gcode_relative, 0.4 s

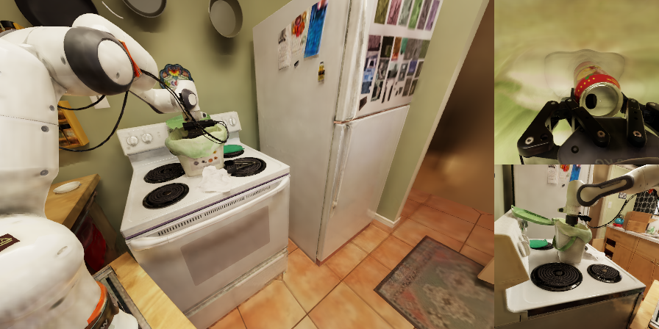R 597 293 107, -4 1 -100, -87 49 4, 64. Camera 83 -403 392, 73 54 -43, 56 -82 -9

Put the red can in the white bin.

G91 G1 X-0.6 Y0.2 Z-1.1 A0.1 B-0.1 C0.0 S87.8
